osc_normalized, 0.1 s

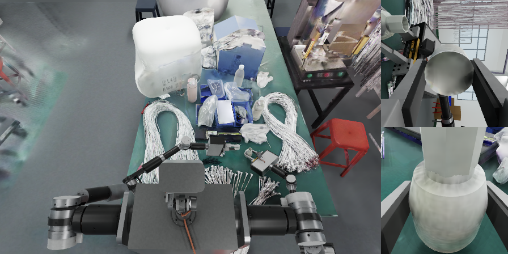R 487 -380 47, 72 60 -35, 65 -76 1, 43. L 464 -277 158, 2 -100 -9, 0 -9 100, 30. Camera -147 -21 1301, 55 0 -84, 1 -100 0

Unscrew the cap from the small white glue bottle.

[-0.001, -0.001, -0.008, 0.000, 0.000, 0.000, 0.22, -0.006, -0.009, 0.010, -0.030, 0.010, 0.002, 0.42]
